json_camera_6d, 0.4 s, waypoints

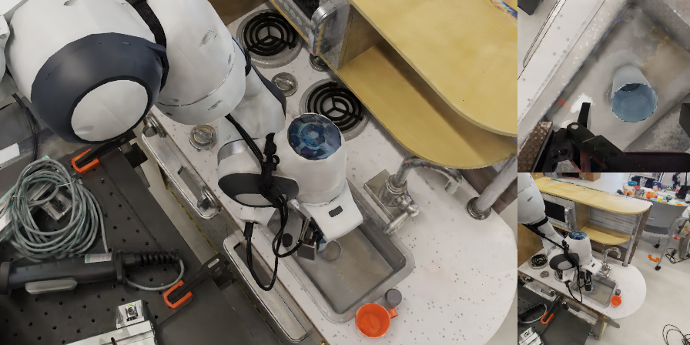R 100 96 1178, 7 41 91, 27 -88 38, 84. Camera 1144, 0 -39 -92
{"arm": {"position": [0.100, 0.096, 1.178], "rotation": [-0.959, -0.219, 0.179, 0.272, -0.884, 0.381], "gripper": 0.084}}

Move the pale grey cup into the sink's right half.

{"arm": {"position": [0.106, 0.105, 1.205], "rotation": [-0.959, -0.217, 0.182, 0.272, -0.883, 0.382], "gripper": 0.084}}
